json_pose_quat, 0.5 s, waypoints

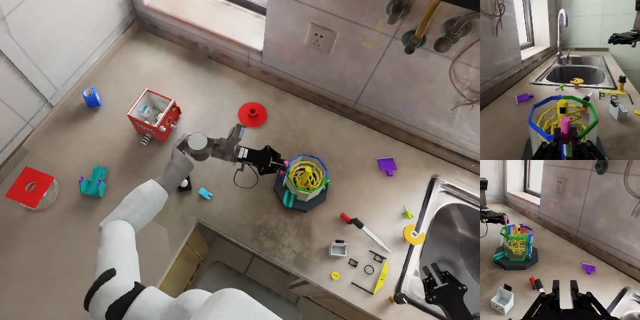R 381 -338 212, 70 70 -12, 71 -69 14, 14. L 492 91 139, 22 -98 1, -98 -22 0, 11. Camera 99 26 1024, 36 19 -91, 47 -88 0
{"right": {"position": [0.381, -0.338, 0.212], "rotation": [0.210, -0.670, -0.336, -0.628], "gripper": 0.014}, "left": {"position": [0.492, 0.091, 0.139], "rotation": [0.444, 0.552, -0.439, 0.553], "gripper": 0.011}}

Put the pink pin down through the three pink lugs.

{"left": {"position": [0.493, 0.092, 0.134], "rotation": [0.441, 0.553, -0.440, 0.552], "gripper": 0.000}}
